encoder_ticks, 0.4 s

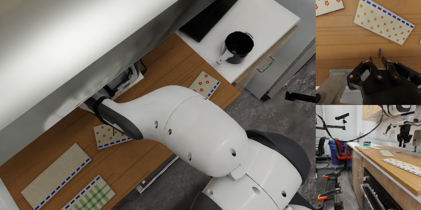R joints 4 33 -6 -83 5 117 1, 713 6 110, 1 2 -100, 5 100 2, 40. Camera 325 141 907, 28 -26 -93, -68 -73 0
2098,2418,1985,1099,2100,3377,2058,40

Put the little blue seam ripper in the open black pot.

2120,2436,1981,1134,2085,3348,2097,43
